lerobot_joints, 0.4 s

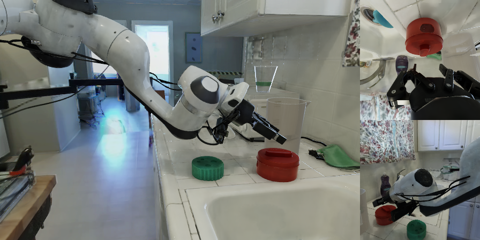R joints 66 77 -58 -95 4 183 74, 789 215 116, 81 -28 -53, 34 94 3, 77. Camera 366 -397 352, 18 95 -26, 98 -19 -1
{"j1.pos": 66.1, "j2.pos": 77.0, "j3.pos": -58.3, "j4.pos": -94.9, "j5.pos": 4.1, "j6.pos": 183.5, "j7.pos": 74.0, "grip.pos": 88}

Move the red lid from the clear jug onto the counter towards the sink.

{"j1.pos": 73.3, "j2.pos": 66.0, "j3.pos": -59.6, "j4.pos": -107.0, "j5.pos": 1.5, "j6.pos": 182.7, "j7.pos": 69.5, "grip.pos": 100}
